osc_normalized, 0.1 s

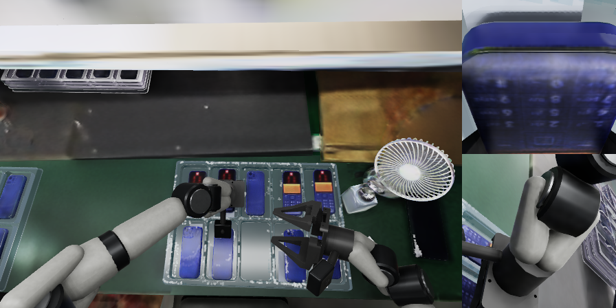R 388 -99 215, 26 94 -21, 61 1 79, 72. L 513 17 22, 34 0 -94, 2 100 0, 51. Camera 305 -25 772, 39 4 -92, 2 -100 -3

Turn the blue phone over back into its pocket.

[0.000, 0.000, 0.000, 0.000, 0.000, 0.000, -0.60, -0.021, 0.002, 0.087, -0.021, 0.018, 0.012, 0.09]
